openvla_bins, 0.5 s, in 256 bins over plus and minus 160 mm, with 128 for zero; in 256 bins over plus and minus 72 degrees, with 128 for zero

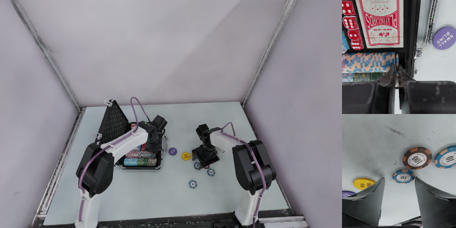R 145 263 901, -1 66 75, 46 68 -58, 54. L -87 198 900, 1 39 92, 100 -1 -1, 3. Camera 869, 0 -66 -75

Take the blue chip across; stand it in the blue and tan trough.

127 129 128 128 128 128 163 128 128 128 128 128 128 0
